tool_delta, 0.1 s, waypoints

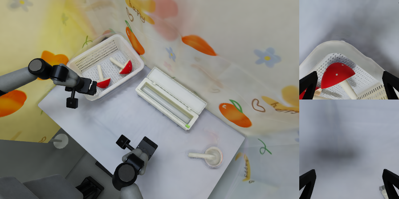R -29 759 -17, 3 100 3, 58 -4 81, 89. L -309 765 282, 3 100 5, -98 2 18, 89. Camera 897, 0 96 29, 100 0 0

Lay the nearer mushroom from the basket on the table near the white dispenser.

L394470492503491449500
